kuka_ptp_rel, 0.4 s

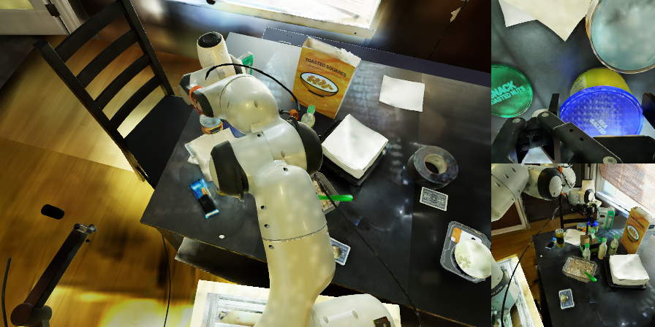R joints 22 63 2 -64 -9 130 49, 732 288 80, 10 -6 -99, 34 94 -2, 82. Camera 8 126 1035, 46 6 -89, 12 -99 0

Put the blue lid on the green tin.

PTP_REL {A1 0.06, A2 0.45, A3 -0.16, A4 -0.15, A5 -0.18, A6 0.85, A7 0.21}
GRIP(71.2)
